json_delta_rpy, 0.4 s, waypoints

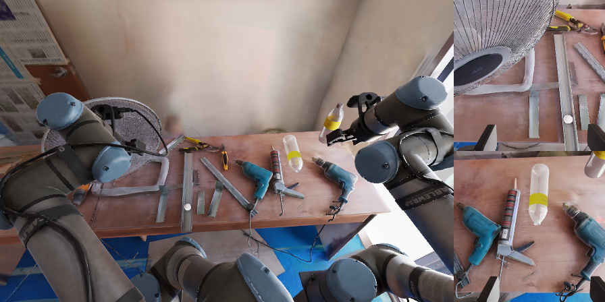R 368 -364 426, 46 1 -89, -1 -100 -2, 88. L 372 363 427, 48 -1 -88, 1 -100 2, 88. Camera -129 59 929, 70 -4 -71, -7 -100 -1

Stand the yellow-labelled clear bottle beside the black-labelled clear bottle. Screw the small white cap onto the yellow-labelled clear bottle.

{"right": {"position": {"x": 7.1, "y": 1.6, "z": -3.0}, "rotation": {"roll": -1.6, "pitch": 0.0, "yaw": 3.2}}}
